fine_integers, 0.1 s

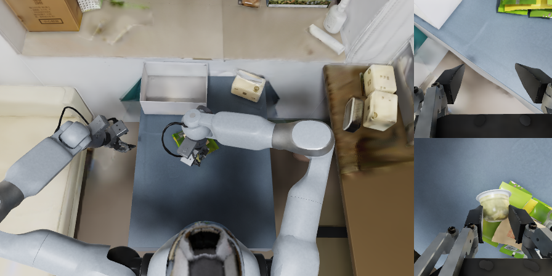R 419 28 122, -4 1 -100, 51 86 -1, 32. L 484 301 133, 29 -41 -86, -81 -59 1, 70. Camera 38 8 1307, 36 -2 -93, 1 -100 2
41898,2835,12181,-8271,-29923,48,3212,48399,30055,13307,25132,-12746,6762,7025

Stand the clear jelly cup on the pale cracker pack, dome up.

43661,2904,12336,-6500,-32659,1031,2190,48396,30062,13300,25129,-12746,6758,7050
